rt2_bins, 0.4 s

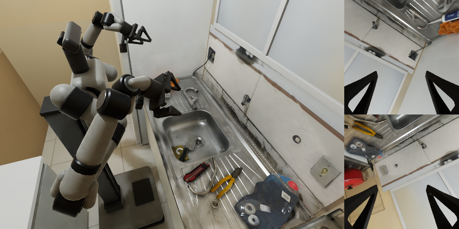R 282 -243 475, 77 4 -63, 27 88 39, 89. L 276 256 481, 79 -1 -62, -32 85 -43, 89. Camera 127 -670 854, 22 68 -70, 95 -30 0

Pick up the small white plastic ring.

0 144 125 129 144 134 129 3 128 128 128 128 128 128 3
